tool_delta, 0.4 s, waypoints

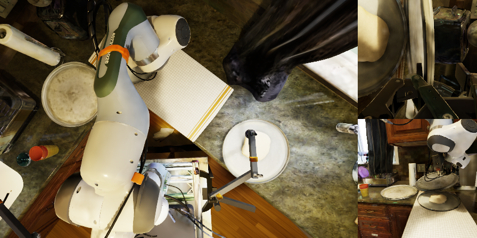R -269 642 358, -73 58 35, -52 -81 25, 46. Camera 900, -7 100 1, 100 7 0

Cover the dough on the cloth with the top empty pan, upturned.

R512420500499502498501
